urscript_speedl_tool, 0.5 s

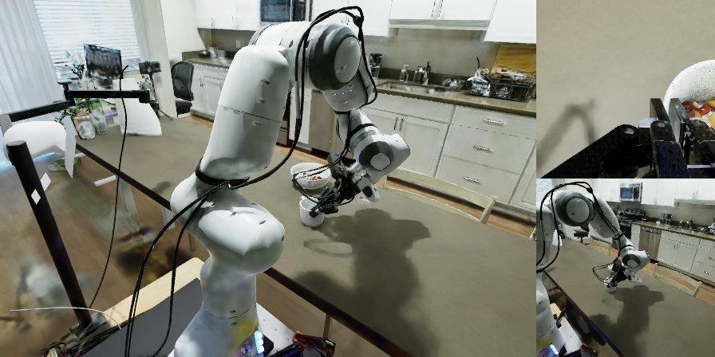R 149 572 824, -71 71 2, 4 1 100, 9. Camera 640, 0 48 88, 100 0 0

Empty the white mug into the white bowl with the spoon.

speedl(in_tool([0.066, 0.030, -0.121, -0.01, -0.07, -0.01]), a=5)
rq_move(255)
